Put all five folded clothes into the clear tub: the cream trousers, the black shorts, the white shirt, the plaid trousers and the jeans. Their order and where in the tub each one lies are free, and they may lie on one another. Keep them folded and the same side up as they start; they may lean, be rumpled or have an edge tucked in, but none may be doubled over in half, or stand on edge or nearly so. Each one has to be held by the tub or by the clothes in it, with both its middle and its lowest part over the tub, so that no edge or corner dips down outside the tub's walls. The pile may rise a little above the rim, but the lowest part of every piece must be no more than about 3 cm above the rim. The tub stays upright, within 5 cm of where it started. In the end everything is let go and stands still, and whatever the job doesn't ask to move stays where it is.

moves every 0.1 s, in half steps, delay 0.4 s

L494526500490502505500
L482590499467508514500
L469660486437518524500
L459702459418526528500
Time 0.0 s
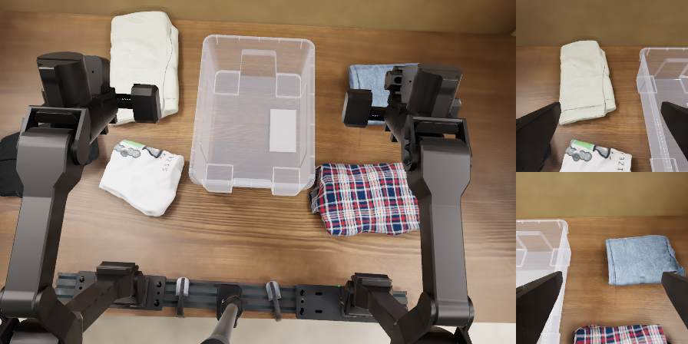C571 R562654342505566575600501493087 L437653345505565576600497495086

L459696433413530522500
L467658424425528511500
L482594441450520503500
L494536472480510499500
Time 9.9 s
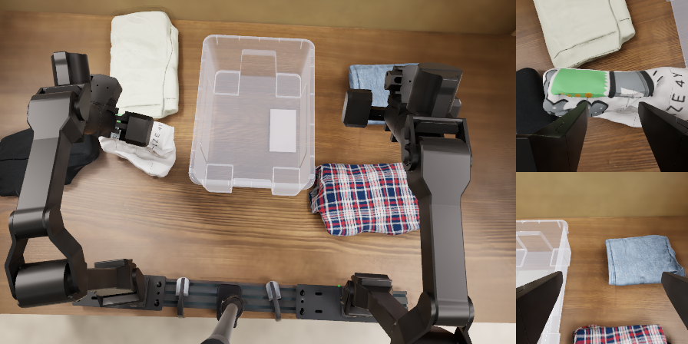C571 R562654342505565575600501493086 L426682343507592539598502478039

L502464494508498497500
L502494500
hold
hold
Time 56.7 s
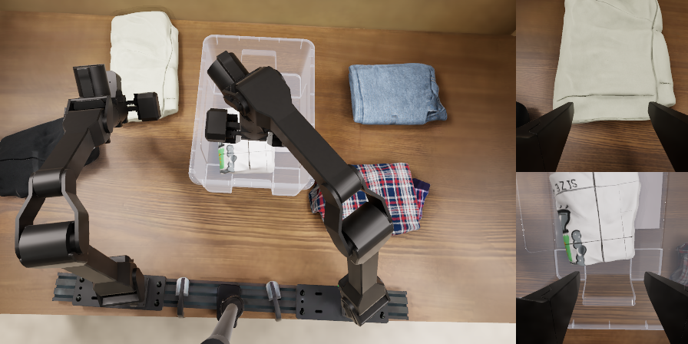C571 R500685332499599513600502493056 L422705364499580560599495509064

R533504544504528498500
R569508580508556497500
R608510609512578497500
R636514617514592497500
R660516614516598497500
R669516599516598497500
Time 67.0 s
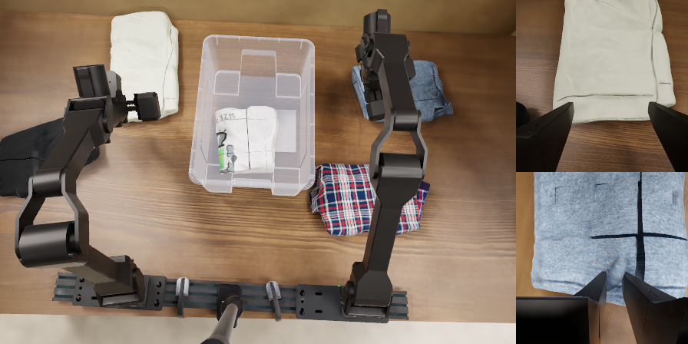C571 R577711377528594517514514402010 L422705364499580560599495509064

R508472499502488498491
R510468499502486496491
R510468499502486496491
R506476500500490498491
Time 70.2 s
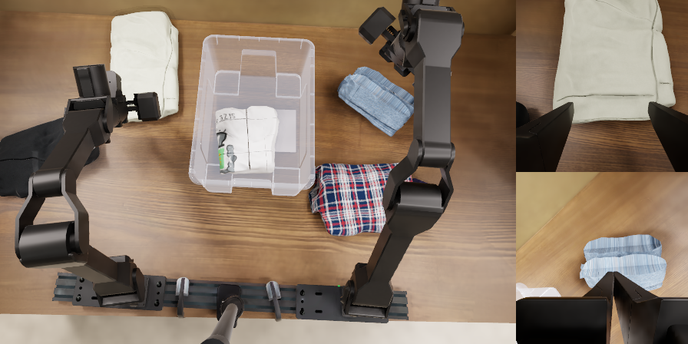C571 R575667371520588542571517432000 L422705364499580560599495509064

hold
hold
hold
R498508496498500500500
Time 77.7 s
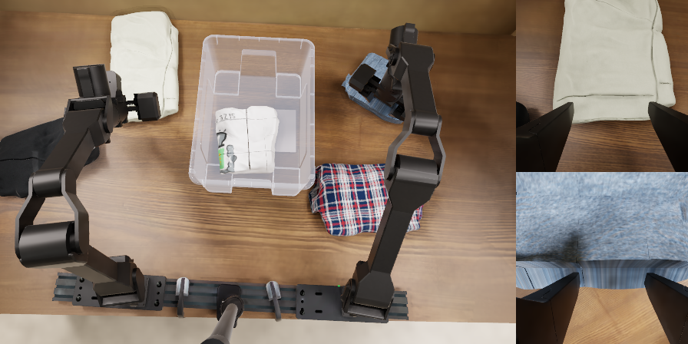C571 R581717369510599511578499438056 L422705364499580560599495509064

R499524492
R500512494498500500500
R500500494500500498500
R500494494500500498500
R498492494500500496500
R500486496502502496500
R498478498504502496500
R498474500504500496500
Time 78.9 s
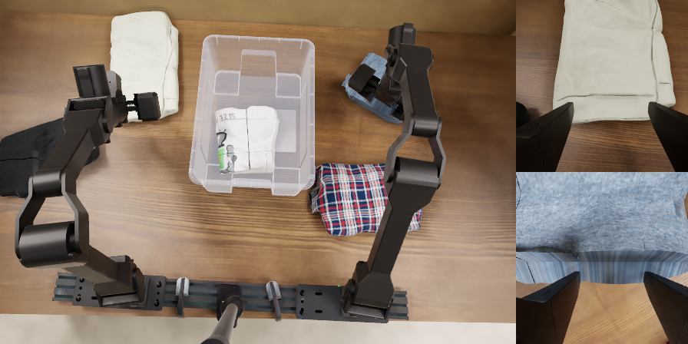C571 R581715368513598512578497438056 L422705364499580560599495509064

R502488526508500493500
R502488526508500493500
R501490522506500494500
R499494520506500496500
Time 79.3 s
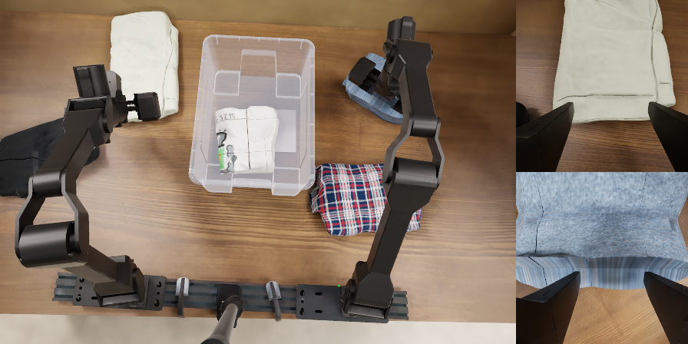C571 R581712373517597517578497438056 L422705364499580560599495509064

R501496520506500496500
R501498518
R501498516504500498500
R499496514504500498500
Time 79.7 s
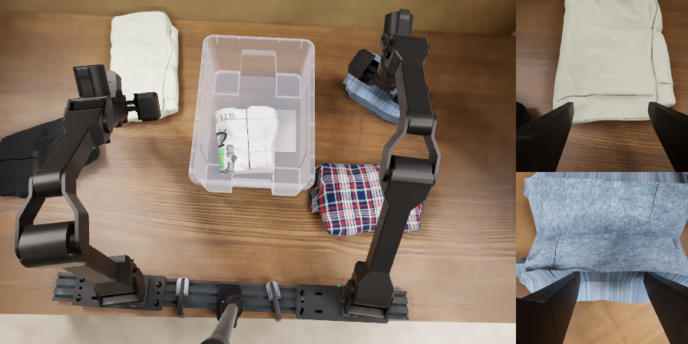C571 R582710377521595522578497438056 L422705364499580560599495509064

R501498512504500498500
R501498514
R499500510502500498500
R501500510
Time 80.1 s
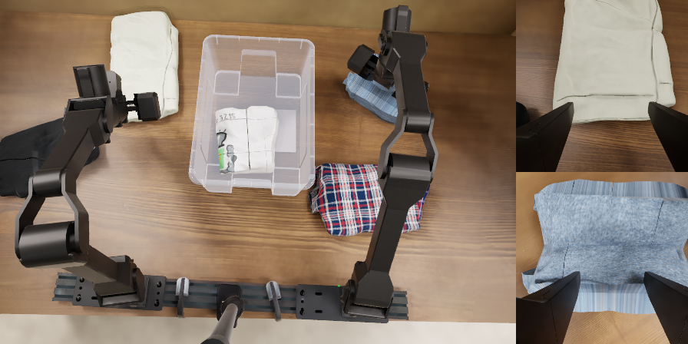C571 R582709381523594525578497438056 L422705364499580560599495509064

R503500508502500498500
R501498510504500498500
R501500508
R501498510502500498500
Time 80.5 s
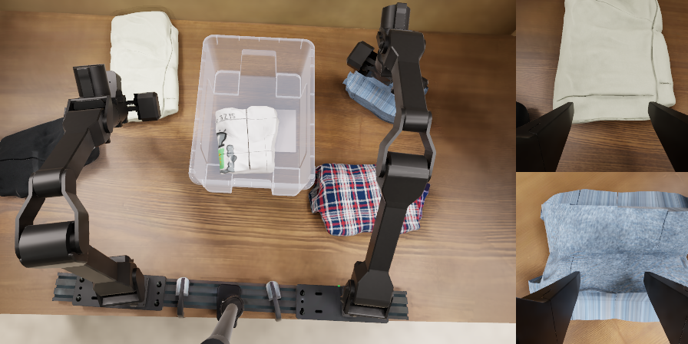C571 R582709384525593527578497438056 L422705364499580560599495509064

R501498510
R501498510502500498500
R501498510
R501498510504500498500
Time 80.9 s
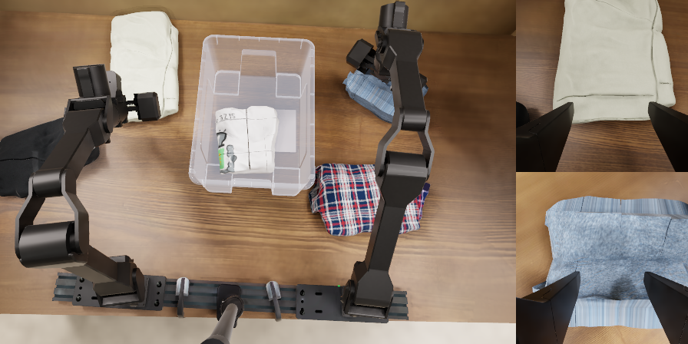C571 R582708385526592528578497438056 L422705364499580560599495509064

R501500508
hold
hold
hold
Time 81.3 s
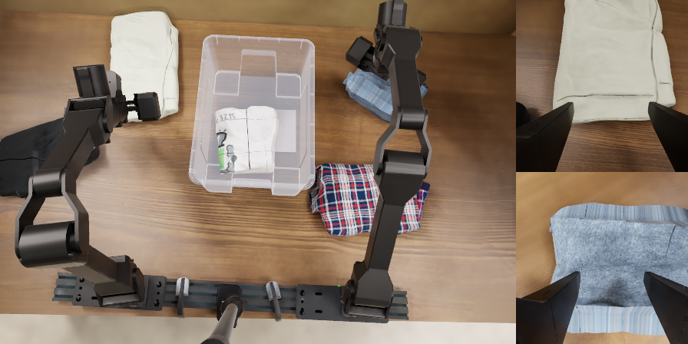C571 R582708387527591530578497438056 L422705364499580560599495509064

hold
hold
hold
hold
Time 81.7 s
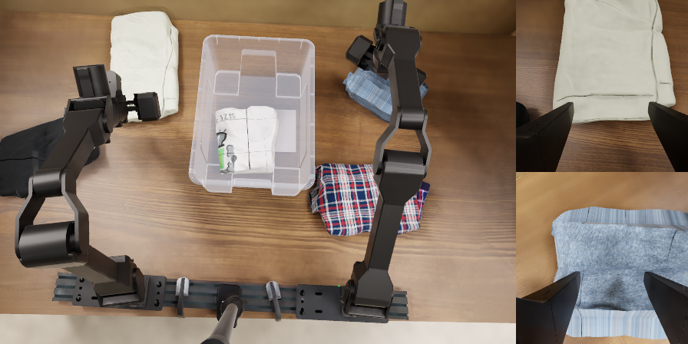C571 R582708388528591531578497438056 L422705364499580560599495509064

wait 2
R507506508
R513514515502502498500
R515520517502504498500
R511520519504504498500
R513518519
R511516519502502500500
R511514517502504500500
R509512511
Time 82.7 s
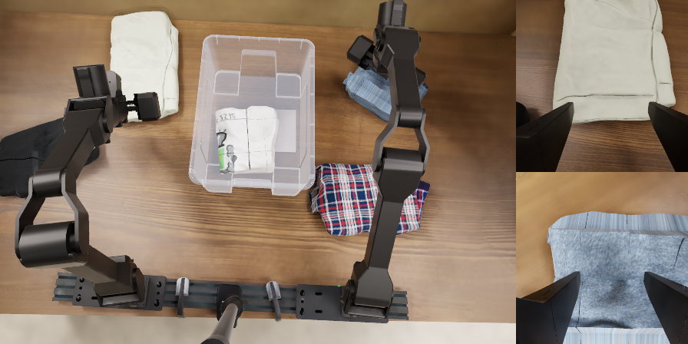C571 R584711391529590531577497437056 L422705364499580560599495509064

R504516506
R502516502
R500520502
R500520500
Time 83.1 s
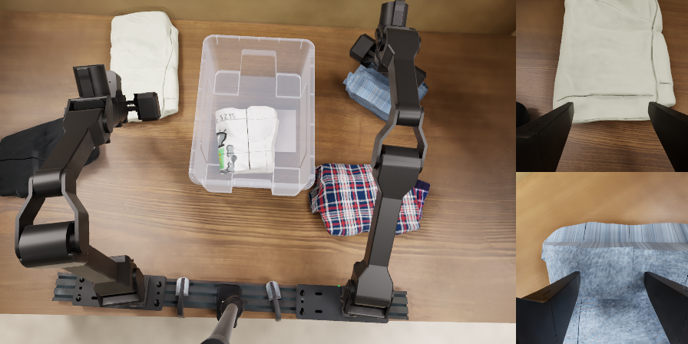C571 R587714394530590532576498435056 L422705364499580560599495509064

R496520500
R498520498
R498520496
R500522496
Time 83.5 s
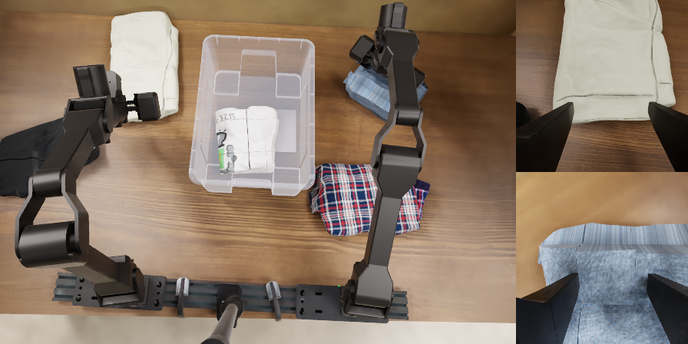C571 R587716395531589533576498435056 L422705364499580560599495509064

R500522496
R500524496
R498528496
R498530494
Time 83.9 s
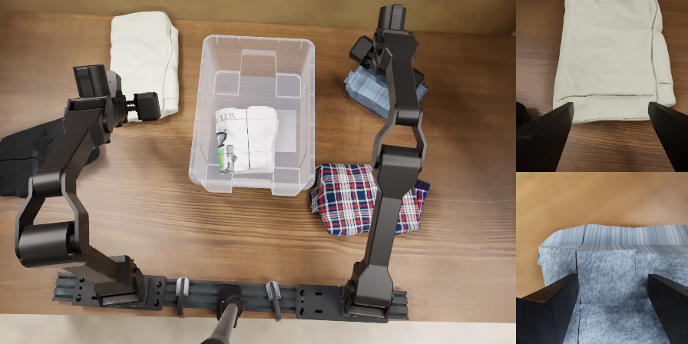C571 R588717395532589534575498434056 L422705364499580560599495509064

R498530494
R498532494
R495536492494498502500
R495538492494498500500
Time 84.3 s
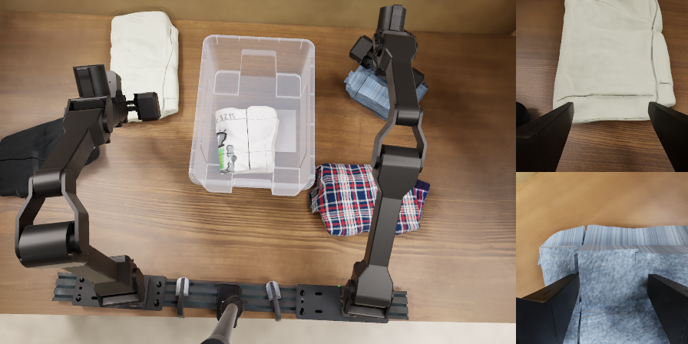C571 R588717396532588535575498434056 L422705364499580560599495509064

R495538492494498502500
R495542490492500503500
R495538490492500503500
R495534490492500503500
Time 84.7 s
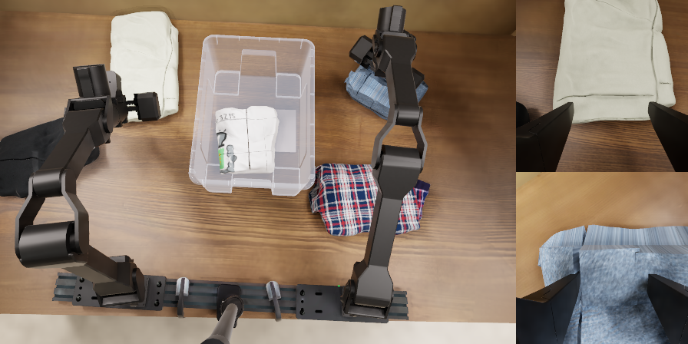C571 R588717396533587536575499434056 L422705364499580560599495509064

R497534490492500503500
R495536490492498503500
R495536488492498505500
R495536490492498503500
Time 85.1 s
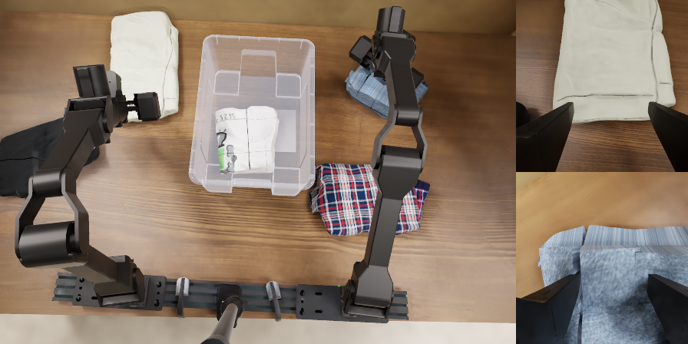C571 R588717396534587537575499434056 L422705364499580560599495509064

R497534490492500503500
R497536490492500503500
R495536488492498503500
R495536488492498503500
R495534490492500505500
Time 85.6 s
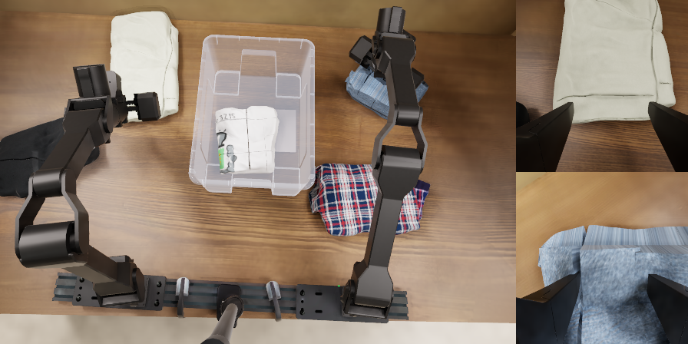C571 R588717396534586537575499434056 L422705364499580560599495509064

R495536490490500505500
R497534490492500503500
R495536490492498503500
R495536490492498503500
R497536488492500503500
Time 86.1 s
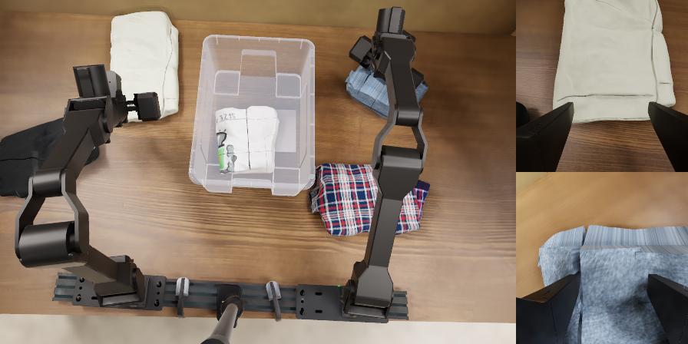C571 R588717396534586537575499434056 L422705364499580560599495509064

R495536488492500505500
R495534490492498505494
R497536490492500503494
R491538487490498505487
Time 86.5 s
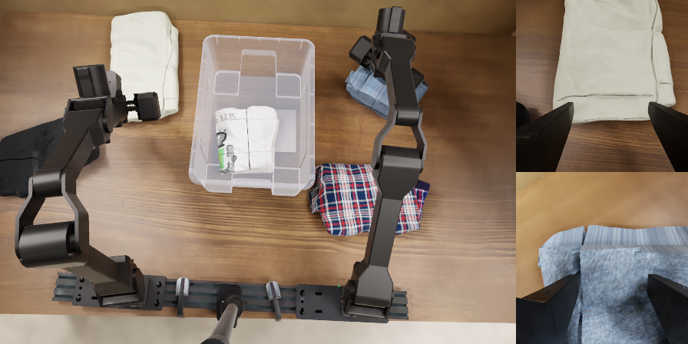C571 R588717396534586537575499434056 L422705364499580560599495509064

R491530487492498505487
R491532489492498505487
R497528490492500503487
R497532490492500503487
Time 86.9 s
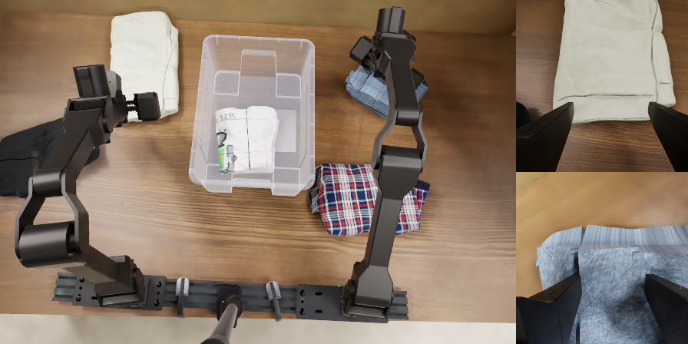C571 R589717396534586537575499434047 L422705364499580560599495509064

R501528490492500503487
R503530488492500501494
R501528488492500501487
R501532488492500501494
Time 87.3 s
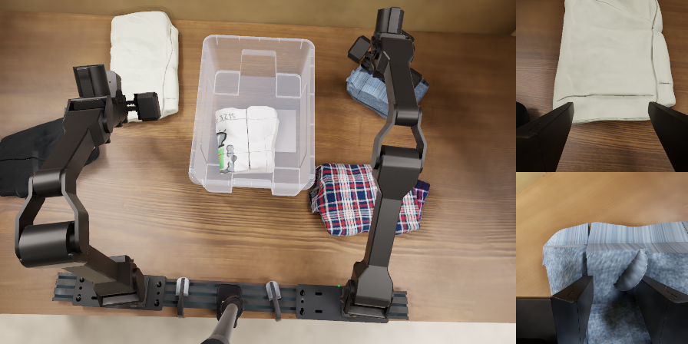C571 R587718397532587538576500435030 L422705364499580560599495509064

R499528490492500503494
R501518488492500503494
R503504488492502503504
R501496490494502500500
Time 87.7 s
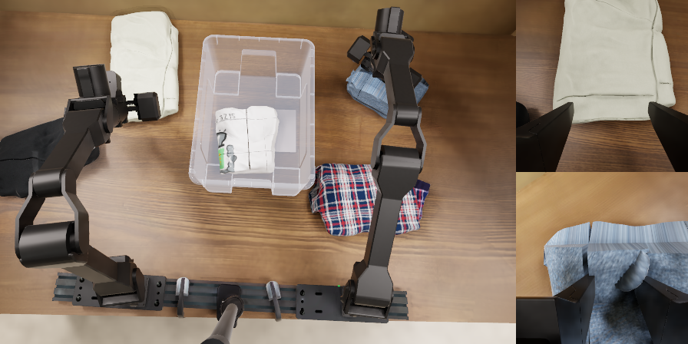C571 R587718397532587538576500435028 L422705364499580560599495509064

R503498490
R502494494
R502486496
R500474498
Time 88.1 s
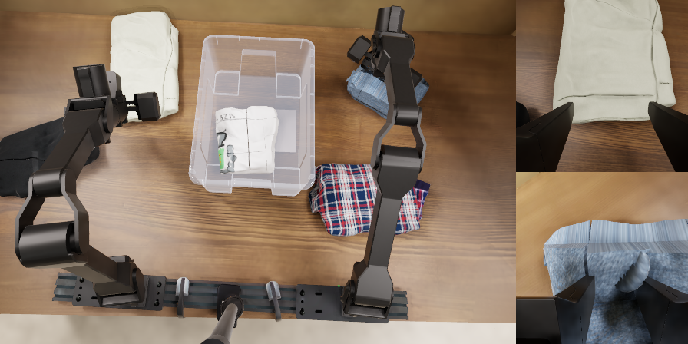C571 R587718396531588536576500435028 L422705364499580560599495509064

R500472500
R500480500
R498490502
R498496502
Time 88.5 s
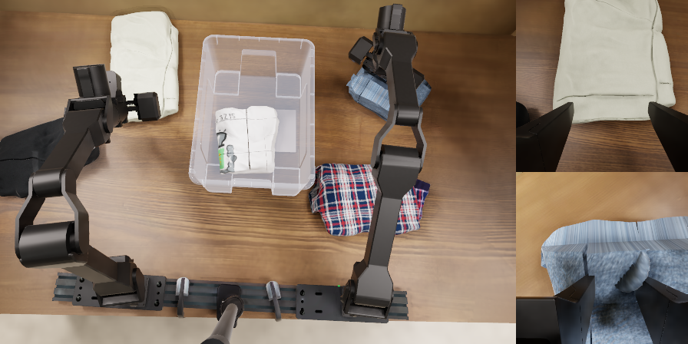C571 R587716394531589532576497435028 L422705364499580560599495509064

hold
hold
hold
hold
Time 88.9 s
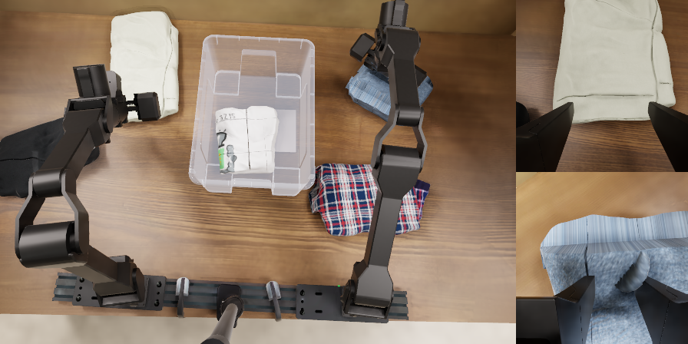C571 R587714394531589532576497435028 L422705364499580560599495509064

R498480498502498500500
R489436491506494496500
R480380475510488493500
R473332458513482491500
R468308436515480489500
R464306418517480487500
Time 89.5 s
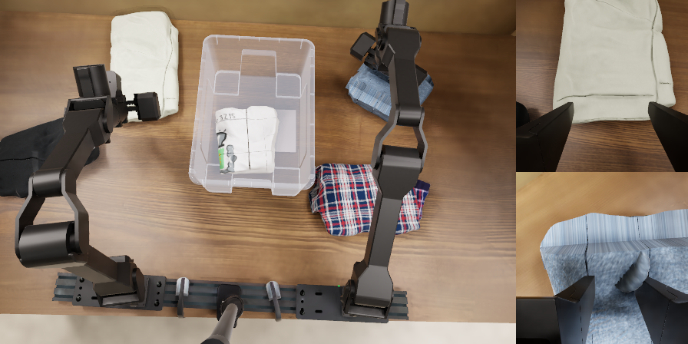C571 R587709394531589534576498435028 L422705364499580560599495509064

R465318404517480487500
R471346402515482489500
R480386415511486491500
R488434445506492494500
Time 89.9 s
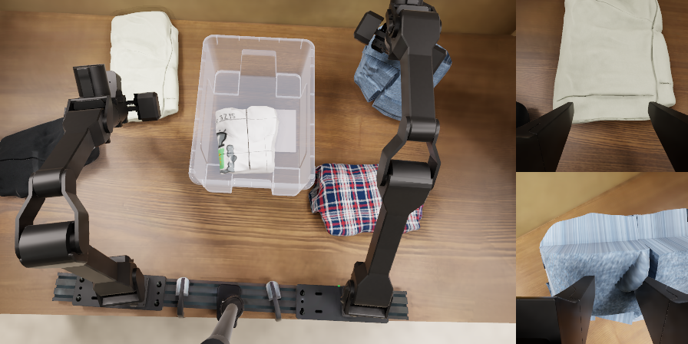C571 R581677385531583546583499445028 L422705364499580560599495509064

R492476476
R500496496
hold
hold
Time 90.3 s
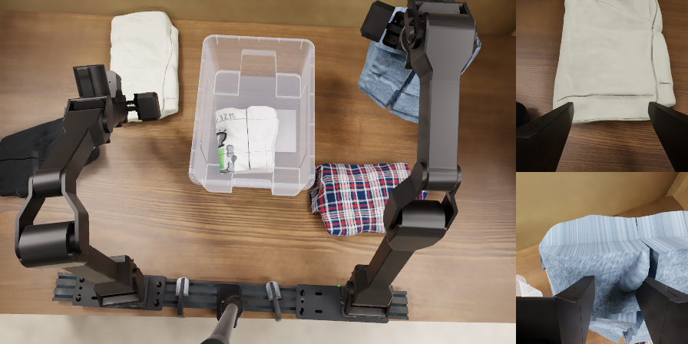C571 R576648369531576558589498454028 L422705364499580560599495509064

hold
hold
hold
hold
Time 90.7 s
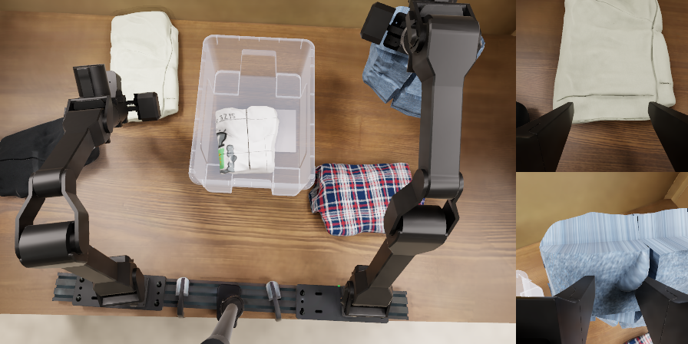C571 R575646367531575558589498455028 L422705364499580560599495509064

hold
R486500501500498500500
R448502503500490502500
R396502505500482504500
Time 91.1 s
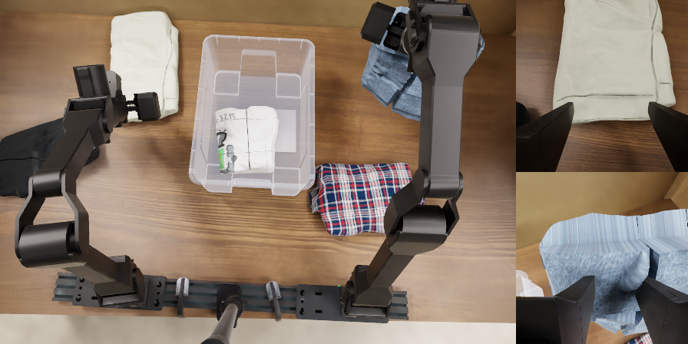C571 R575646367531575558589498455028 L422705364499580560599495509064

R352502498501474508500
R321502486501470510500
R303502469501466508500
R298502449501464508500
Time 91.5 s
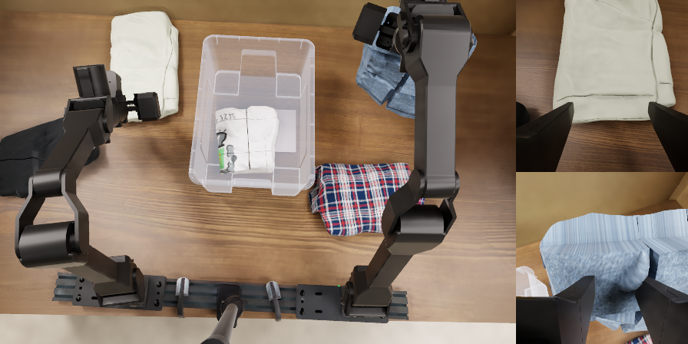C571 R569646368528575559591498459028 L422705364499580560599495509064

R307502433499464508500
R326502423497468508500
R359500423496474506500
R397500435498480504500
